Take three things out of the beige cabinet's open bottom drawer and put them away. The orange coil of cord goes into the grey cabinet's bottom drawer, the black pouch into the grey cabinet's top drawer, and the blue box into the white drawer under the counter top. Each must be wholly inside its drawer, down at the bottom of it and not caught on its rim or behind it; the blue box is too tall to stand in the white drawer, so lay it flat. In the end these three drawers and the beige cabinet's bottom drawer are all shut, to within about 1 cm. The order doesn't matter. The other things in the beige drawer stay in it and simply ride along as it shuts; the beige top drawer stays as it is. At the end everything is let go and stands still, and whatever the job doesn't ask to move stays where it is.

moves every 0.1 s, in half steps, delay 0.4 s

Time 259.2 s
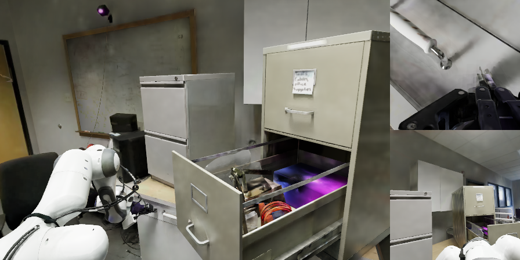C514 R437696549578545544438564546000e401577443

R475498457
R454494420
R434490383
R435440371496496495514
R445384373492490491507
R469328394488486488511
R488296407485482485500
R502284414482480484513
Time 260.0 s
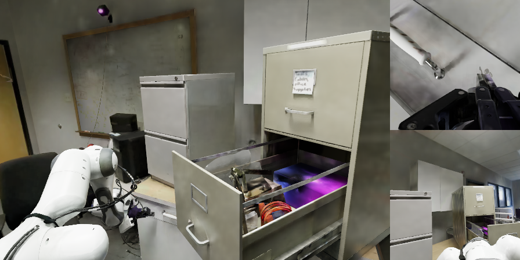C514 R432699543577546544437564544002e399575441

R506286414479480483508
R506296413478480484513
R505306411477478486507
R505312415478478484513
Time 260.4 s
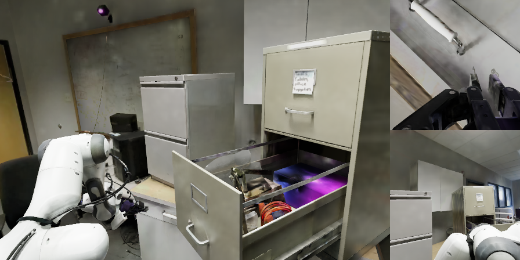C514 R426681537576544548437569535016e397559433

R505316421478478484508
R509322435483480477517
R510328448485480471511
R518340470494484461514
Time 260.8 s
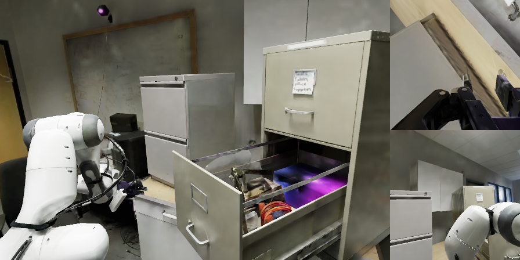C514 R428651533574542553441578521030e401540417

R522350490501486452508
R530370513509490441514
R531386532516492436507
R532406554521496434511
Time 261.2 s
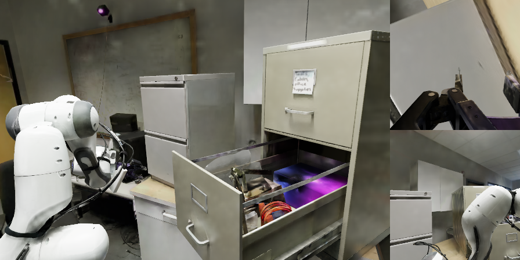C514 R429623532573537558450586509048e405529402

R531420572526496434505
R530434585530498434510
R530442594535498435506
R530444598538496438510
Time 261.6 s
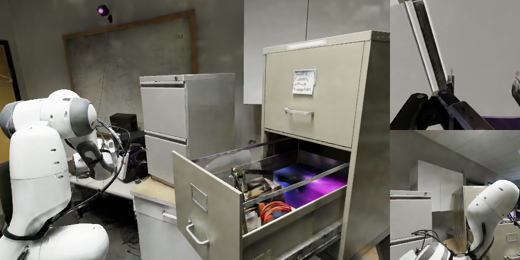C514 R435601538575512565476596511064e406527399

R527444602541494439506
R521450589538494446508
R514456577535494454500
R501470548525494472500
